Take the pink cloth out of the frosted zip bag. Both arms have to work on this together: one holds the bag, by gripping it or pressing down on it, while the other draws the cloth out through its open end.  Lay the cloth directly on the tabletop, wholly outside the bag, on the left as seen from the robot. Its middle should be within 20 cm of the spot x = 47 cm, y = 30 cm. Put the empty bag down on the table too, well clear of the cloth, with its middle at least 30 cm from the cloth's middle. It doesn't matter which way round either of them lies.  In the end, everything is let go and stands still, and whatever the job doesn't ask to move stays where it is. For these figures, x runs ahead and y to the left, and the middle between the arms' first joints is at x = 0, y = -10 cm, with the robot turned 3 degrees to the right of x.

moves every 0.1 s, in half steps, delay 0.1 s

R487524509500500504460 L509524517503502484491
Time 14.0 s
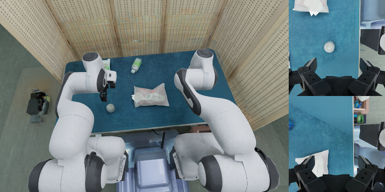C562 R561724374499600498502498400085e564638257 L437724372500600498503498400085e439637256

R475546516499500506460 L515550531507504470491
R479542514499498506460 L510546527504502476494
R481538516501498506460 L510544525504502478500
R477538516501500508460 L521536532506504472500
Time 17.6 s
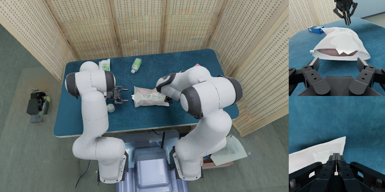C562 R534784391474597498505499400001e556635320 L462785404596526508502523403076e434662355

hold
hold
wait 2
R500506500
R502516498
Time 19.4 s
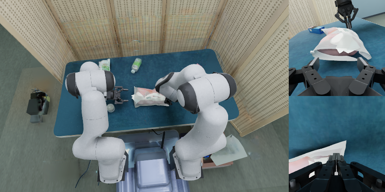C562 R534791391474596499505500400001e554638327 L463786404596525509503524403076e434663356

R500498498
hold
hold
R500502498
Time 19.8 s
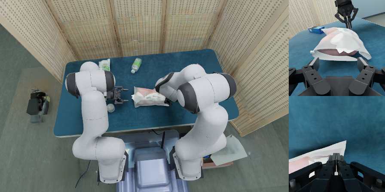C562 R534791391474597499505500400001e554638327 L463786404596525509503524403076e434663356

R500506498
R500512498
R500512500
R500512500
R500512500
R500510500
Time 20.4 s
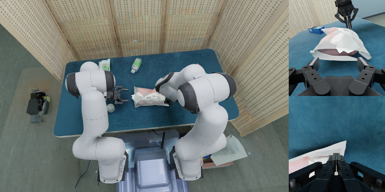C562 R534791391474596499505500400001e554638327 L463786404596525509503524403076e434663356

R500510500
R500508500
R500508500
R500506498
R500506498
R500506498
R500506498
R500506498
R500508498 L528510502500502498500
R500508498 L550518504500504498500
R500510498 L548518504
R500510498 L534512505496502502500
R500512498 L524504504494502501500
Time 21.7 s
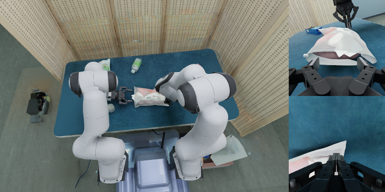C562 R534791391474596499505500400001e554638327 L471789405597524507501524403076e437665357

R500512498 L528506502494502501500
R500510498 L528508502
R500510498 L520504502492500499500
R500508498 L514502501490500499500
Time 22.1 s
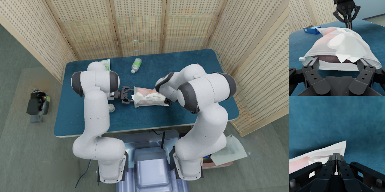C562 R534791391473596499505500400001e554638327 L476790405597525505500520402076e439665358

R500508498 L514500501490500499500
R500508498 L514500501490500501500
R500506498 L514502501490500501500
R500506498 L514500501490500501500
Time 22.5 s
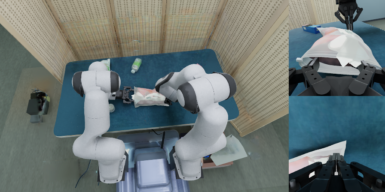C562 R534791391473596499505500400001e554638327 L479790406597525503500513401076e440666358

R500506498 L508500501
R500506498
R500508498
R500508498
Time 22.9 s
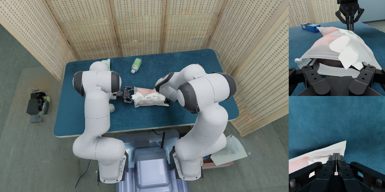C562 R534791391473596499505500400001e554638327 L480790406597525502500510400076e441666358

R500510498
R500510498
R500510498
R500512498
R500512498 L500500500500500500460
R500510498 L500498500500500500460
R502510498 L500498500500500500460
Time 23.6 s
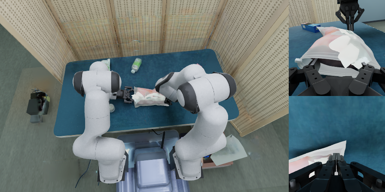C562 R534791391473596499505500400001e554638327 L480790406597525502500509400068e441666358

R502508498 L502498500500500500460
R502508498 L502498498500502500460
R502506498 L500500498500500500460
R502506498 L498500500500500500460
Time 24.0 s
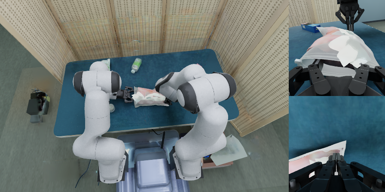C562 R534791391473596499505500400001e554638327 L480790406597525502500509400060e441666358

R502506498
R502508498
R502508498
R502508498
R500508498
R500508498 L474498500502502500490
R502510498 L448496501
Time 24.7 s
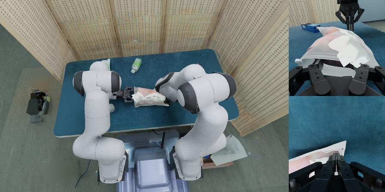C562 R534791391473596499505500400001e554638327 L480790406597525502500510400060e440666358

R502510498 L425496510500506500490
R502510498 L426496516498510498490
R500510498 L448498520498512500490
R500510498 L450498524500510500490
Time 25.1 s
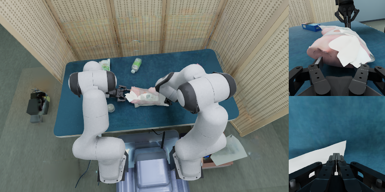C562 R534791391473596499505500400001e554638327 L466789408597525498495510401060e434668359

R502512498 L443496527500510500490
R502514498 L435494530498510498490
R502514498 L431494526498508498490
R502512498 L434494520500506500490
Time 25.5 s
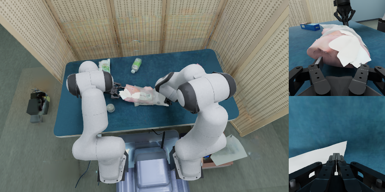C562 R534791391473596499505500400001e554638327 L454788413596525491488510401060e429673362

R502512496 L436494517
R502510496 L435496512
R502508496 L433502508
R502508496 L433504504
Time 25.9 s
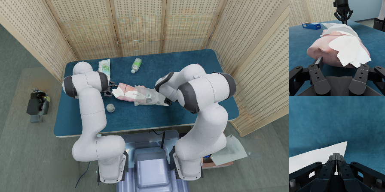C562 R534791391473596499505500400001e554638327 L440787416596526490487510401060e422677363

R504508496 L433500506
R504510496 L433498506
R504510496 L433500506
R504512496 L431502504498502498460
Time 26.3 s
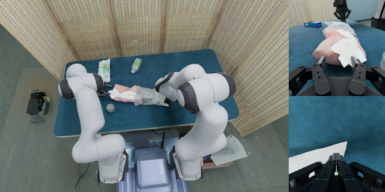C562 R534791391473596499505500400001e554638327 L426787417596526490487510401047e414682363

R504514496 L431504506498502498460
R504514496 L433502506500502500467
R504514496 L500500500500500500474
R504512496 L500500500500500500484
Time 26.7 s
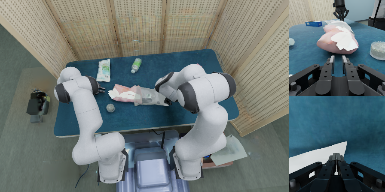C562 R534791391473596499505500400001e554638327 L412787417596525490487510401011e407688362

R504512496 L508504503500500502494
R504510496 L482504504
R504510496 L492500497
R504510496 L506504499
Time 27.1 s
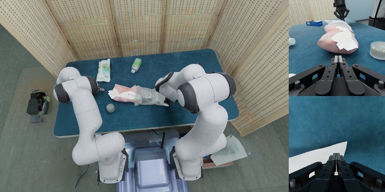C562 R534791391473596499505500400001e554638327 L412787417596525490487510401001e406688362

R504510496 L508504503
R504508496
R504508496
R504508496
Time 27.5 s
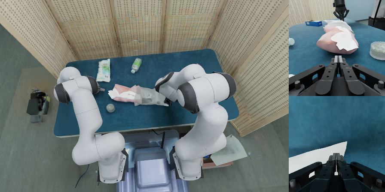C562 R534791391473596499505500400001e554638327 L413787417596526490487510401001e407688362

R504508496
R504508496
R504508496
R504508496
R502508496
R504508496 L514502499500500500540
R504508496 L526506498500500500540
R504510496 L536508497500500500540
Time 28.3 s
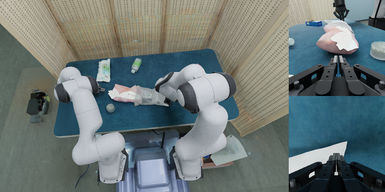C562 R534791391473596499505500400001e554638327 L414788417596525489487510401009e407688362

R504510496 L537506495500500500540
R504510496 L533504495500500500540
R504510496 L532504497500500500540
R504512496 L532504499500500500540
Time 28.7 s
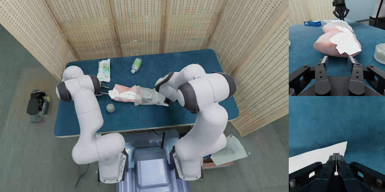C562 R534791391473596499505500400001e554638327 L421789417596525489486510401046e411686363

R504512496 L530502499500500500532
R502512496 L526500496500498500522
R504512496 L526500496500498500513
R504512496 L518500498
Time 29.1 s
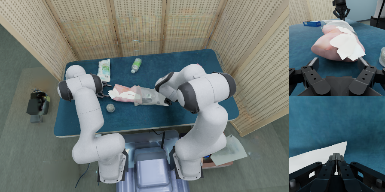C562 R534791391473596499505500400001e554638327 L427790416596525489486510401080e413684363

R504512496 L518500500
R504512496 L516498499
R504510496 L518498498
R504510496 L512500499
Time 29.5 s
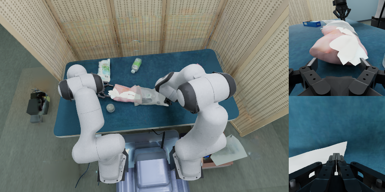C562 R534791391473596499505500400001e554638327 L430790416596525489486510401082e415683363

R504510496 L510500501
R504510496 L512500499
R504510496 L516500497
R504510496 L516500497
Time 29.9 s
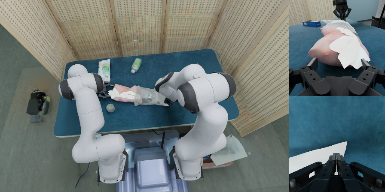C562 R534791391473596499505500400001e554638327 L433791416596525489486510401082e416682363

R504510496 L508498499
R502510496 L504498500
R504508496
R504508496
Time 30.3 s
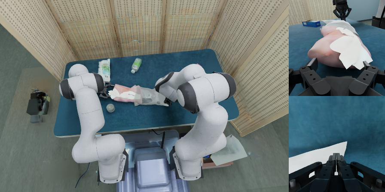C562 R534791391473596499505500400001e554638327 L434791416596525489486510401082e416682363

R504508496
R504508496
R502508496
R502508496
R504510496
R504510496
R504510496
R504510496
R502512496
R504512496
R504512496
R504512496
R504512496
R504512496 L500498500500500500460
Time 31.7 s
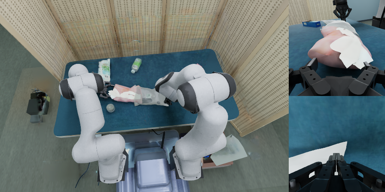C562 R534791391473596499505500400001e554638327 L434790416596525489487510401082e416681363

R504510496 L500498500500500500460
R504510496 L500498500500500500460
R504510496 L500500500500500500460
R504510496 L500500500500500500460
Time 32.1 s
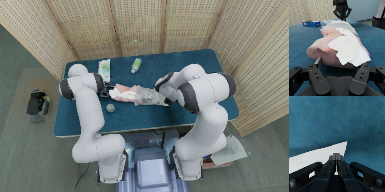C562 R534791391473596499505500400001e554638327 L434790416596525489487510401062e416681363

R504510496 L500500500500500500460
R504510496 L500500500500500500460
R504510496 L500500500500500500460
R502510496
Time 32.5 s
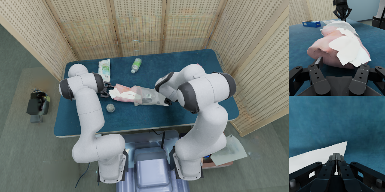C562 R534791391473596499505500400001e554638327 L434790416596525489487510401060e416681363

R504510496
R504510496
R504510496
R504508496
R502508496 L494500499
R504508496 L488500499
R504508496 L484500499
R502508496 L484500501
R502508496 L486500501
R504508496 L488500501
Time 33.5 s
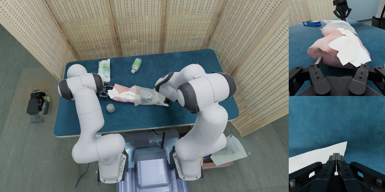C562 R534791391473596499505500400001e554638327 L432790416596525490487510401060e415682362

R504510496 L486500501
R504510496 L484500501
R504510496 L486500501
R502510498 L486500501
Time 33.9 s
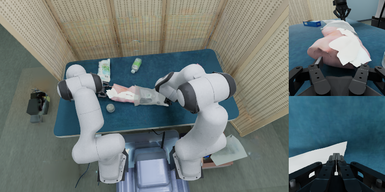C562 R534791391473596499505500400001e554638327 L429790416596525490487510401060e414682362

R502510498 L486500499
R504510498 L488500499
R504510498 L486498501
R502510496 L486498501
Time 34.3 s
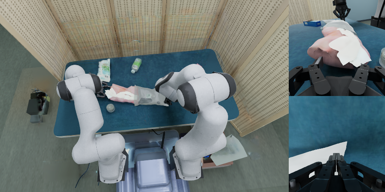C562 R534791391473596499505500400001e554638327 L427790416596525490487510401060e412683362

R502510496 L486498501
R504508498 L486500499
R504508498 L486500501
R502510496 L488498501
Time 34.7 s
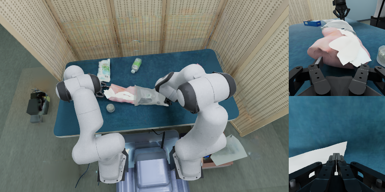C562 R534791391473596499505500400001e554638327 L424790416596525490487510401060e411684362

R502510496 L486498501
R502510498 L486498499
R504510498 L488498501
R502510498 L486498501
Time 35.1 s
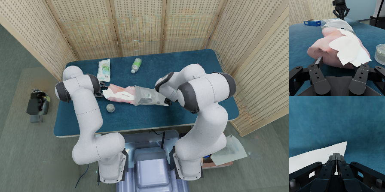C562 R534791391473596499505500400001e554638327 L422790416596525490487510401060e410685362

R502510498 L486498501
R502510498 L488498501
R502512498 L492498499
R504512498
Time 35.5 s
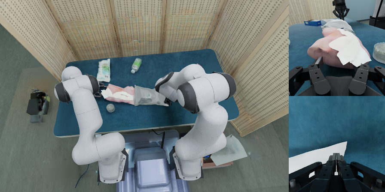C562 R534791391473596499505500400001e554638327 L419790416596525490487510401060e409686362

R504512498
R502510498
R502510498
R502510498
R502510498
R502508498
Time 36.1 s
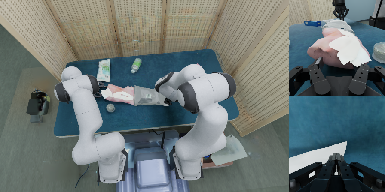C562 R534791391473596499505500400001e554638327 L419789416596525489487510401059e408686362

R504508498 L472500504
R504508498 L443498507
R502508498 L423498509
R502508498 L425498508
R502508498 L441502509
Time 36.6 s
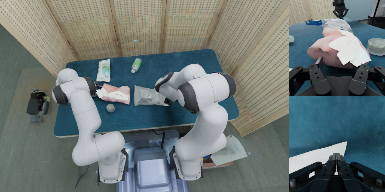C562 R534791391473596499505500400001e554638327 L408789417596525490487510401059e403691361

R502506498 L453502510
R502506498 L459502506
R502508498 L476500504
R502508498 L482502504
